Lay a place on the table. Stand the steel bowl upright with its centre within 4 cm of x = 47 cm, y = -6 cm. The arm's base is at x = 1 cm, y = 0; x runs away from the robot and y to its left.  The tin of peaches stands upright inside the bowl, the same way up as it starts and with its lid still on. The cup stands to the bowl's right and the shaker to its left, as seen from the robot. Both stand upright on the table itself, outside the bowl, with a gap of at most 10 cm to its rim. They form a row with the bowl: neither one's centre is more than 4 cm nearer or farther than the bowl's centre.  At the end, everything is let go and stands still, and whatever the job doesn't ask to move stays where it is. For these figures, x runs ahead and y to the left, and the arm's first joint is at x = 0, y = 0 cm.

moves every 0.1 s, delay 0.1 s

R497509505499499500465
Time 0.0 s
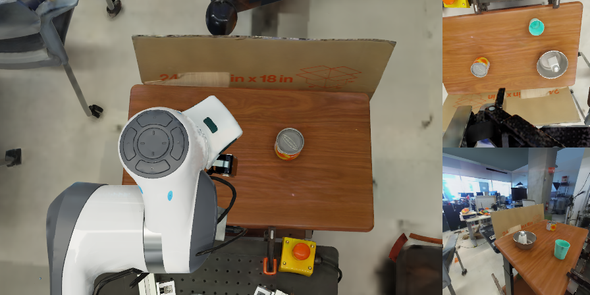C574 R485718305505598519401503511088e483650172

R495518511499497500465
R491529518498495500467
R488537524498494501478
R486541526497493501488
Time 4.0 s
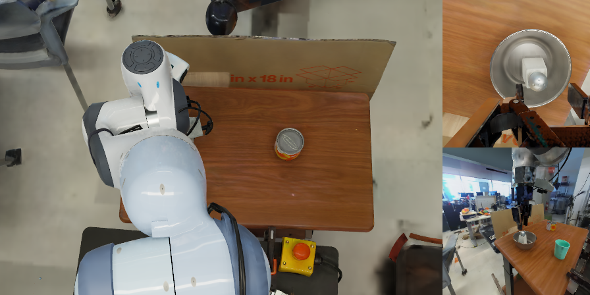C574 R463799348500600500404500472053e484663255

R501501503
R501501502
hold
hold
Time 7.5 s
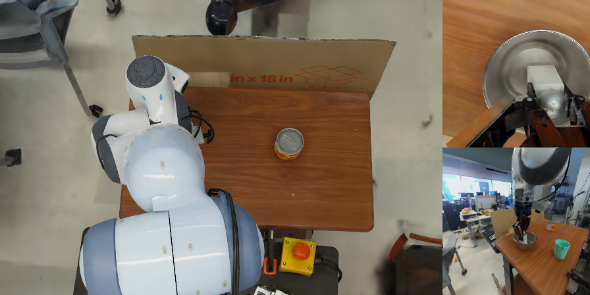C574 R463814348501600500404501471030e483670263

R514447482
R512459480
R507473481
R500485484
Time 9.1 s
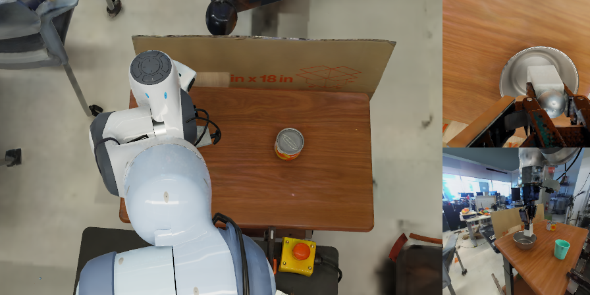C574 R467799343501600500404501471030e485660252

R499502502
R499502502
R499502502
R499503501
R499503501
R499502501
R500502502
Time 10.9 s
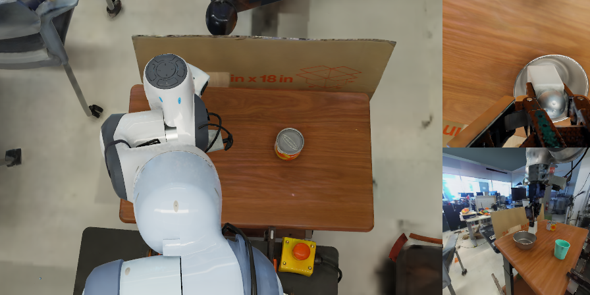C574 R475796340500600500404500473030e487658249

R534497459
R525513468
R516526476
R508533484500500500490
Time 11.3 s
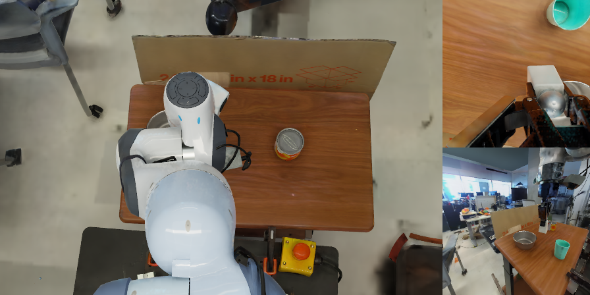C574 R483797332500600500403500475030e489655244

R505535491
R504532495
R505528498
R505522499
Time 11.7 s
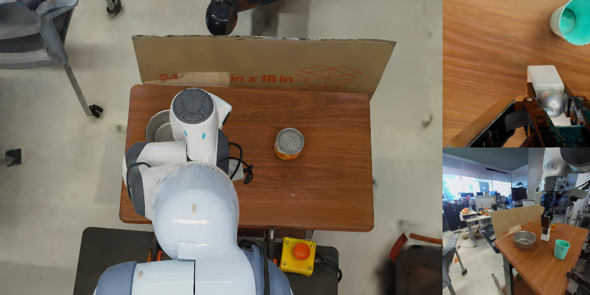C574 R483807329499600500403499476030e490657248

R505517500
R505513501
R505510502
R505509502
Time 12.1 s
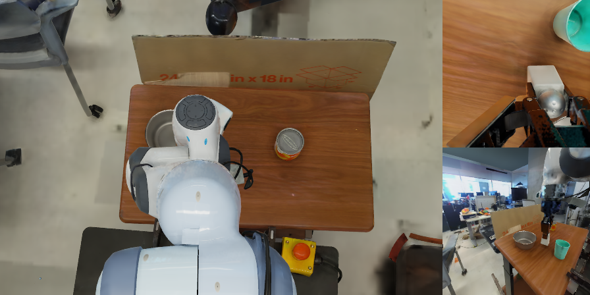C574 R484812328498600500403498476030e491660252

R505509502
R505510502
R504508502
R504506501
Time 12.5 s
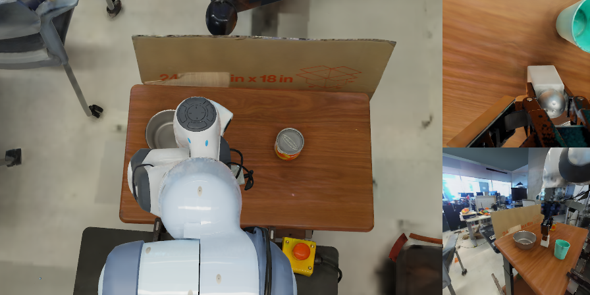C574 R484814328498600500403498476030e491661253

R504503501
R504501501
R504501501
R504501501501500497525
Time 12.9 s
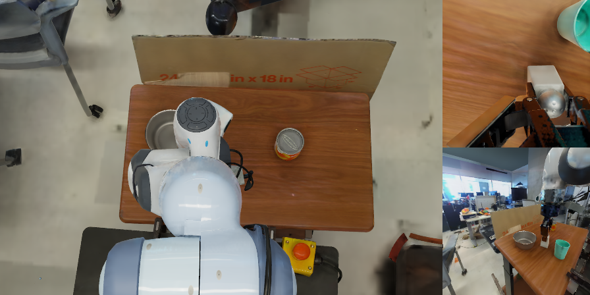C574 R484815328498600500403498475030e491662254

R504501501501500498525
R502501500500501499525
R501500499500500499517
R501500500500500500508
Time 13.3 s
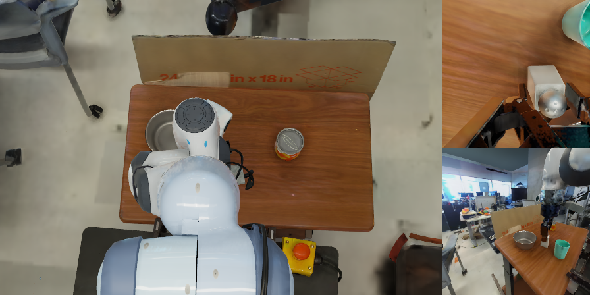C574 R485816329500600500403500475051e490662255

hold
hold
hold
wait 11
R498500499
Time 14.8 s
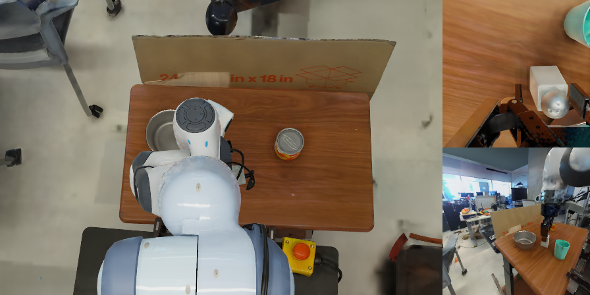C574 R485816329501600500403501475055e490662254

R498493496
R498487493
R499470494
R500454493
R500446501498503504500
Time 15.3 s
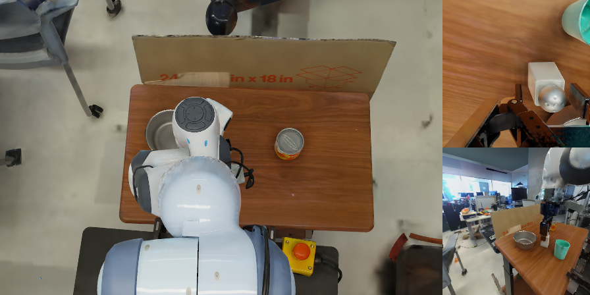C574 R484813330500600502403500475055e491661253

R500444509496506509500
R500459521495508513478
R500476529495508514478
R499491524495506511480
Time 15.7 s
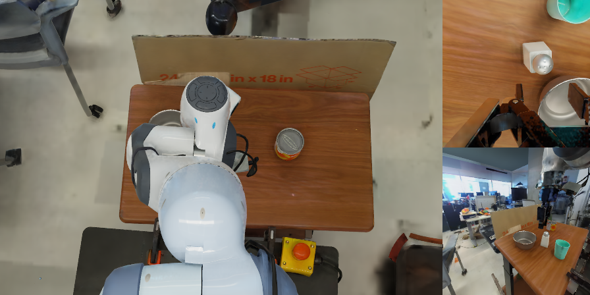C574 R484799335492600501402492482048e492657247

R496504522495505510491
R492511520496504510500
R491513519496504510500
R492512518496503509500
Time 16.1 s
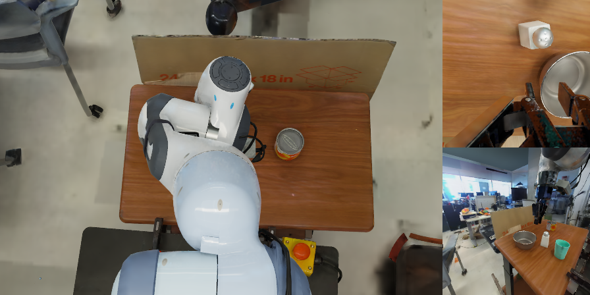C574 R485799343483598501402483489033e495659250

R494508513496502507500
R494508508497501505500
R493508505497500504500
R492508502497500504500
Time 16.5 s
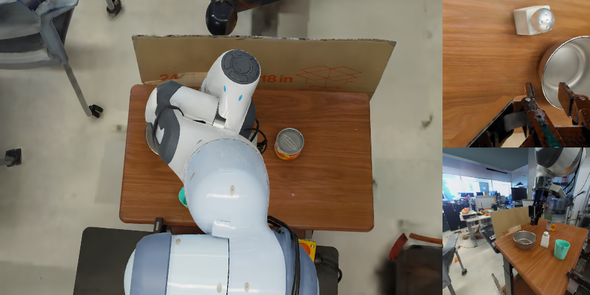C574 R484802347477597501403478492033e498663255

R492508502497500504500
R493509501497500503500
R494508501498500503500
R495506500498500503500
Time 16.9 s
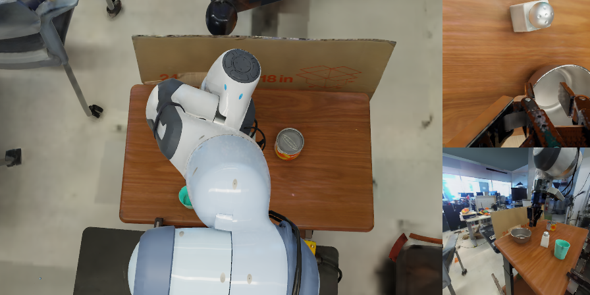C574 R483804348476597500403476493033e498665257

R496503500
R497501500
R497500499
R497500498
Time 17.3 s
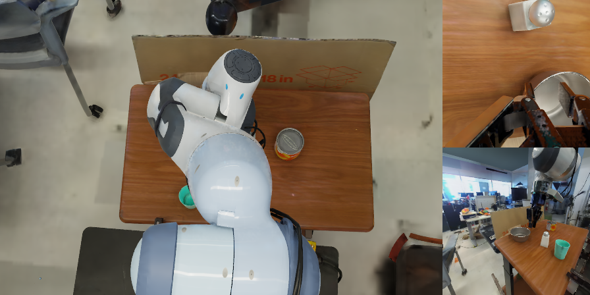C574 R483805349475597500403475493033e499666258

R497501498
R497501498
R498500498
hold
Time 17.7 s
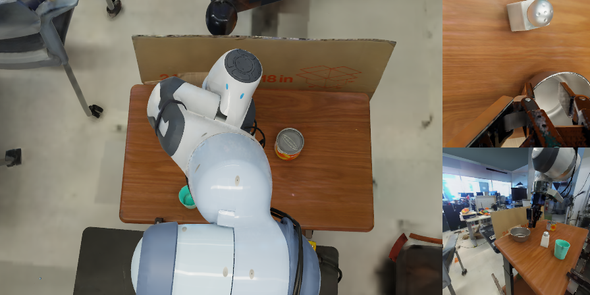C574 R482805348474596499404474493033e499666258

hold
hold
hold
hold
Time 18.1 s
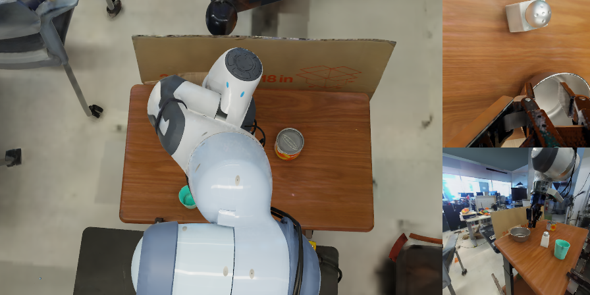C574 R482805348473596498404473493033e499666258

R505497506
R509494512
R514490520
R517489524
R516492521
R515499520
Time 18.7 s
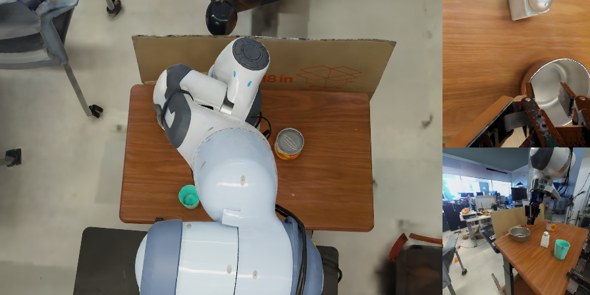C574 R484801353472596499404472494033e500667259

R513504518
R512507516499499497500
R511508514499498497500
R510507510499498497500
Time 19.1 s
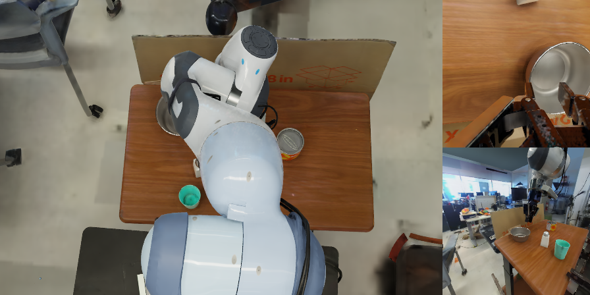C574 R486801358471596499405471494033e501670261

R508508508499499496500
R506509505499499496500
R505511504499499496500
R504512503499499496500
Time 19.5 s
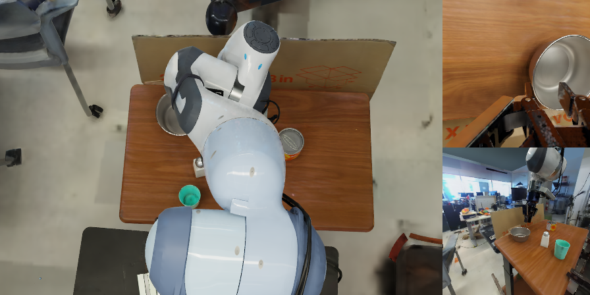C574 R487802361470595499405470493033e502672263

R504511503500499496500
R504508503500499496500
R504506502500499496500
R504504502500499496500
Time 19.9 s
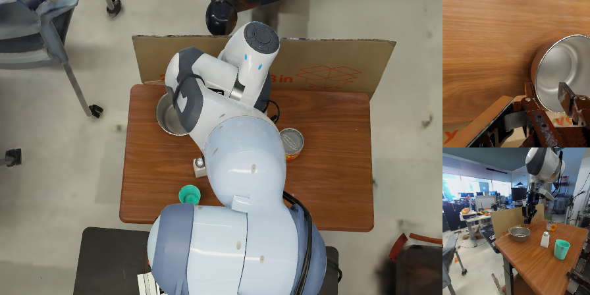C574 R487804361470595498405470494033e502673264

R504503502500499496500
R504503502500499496500
R504503501500500496500
R503503501500500497500
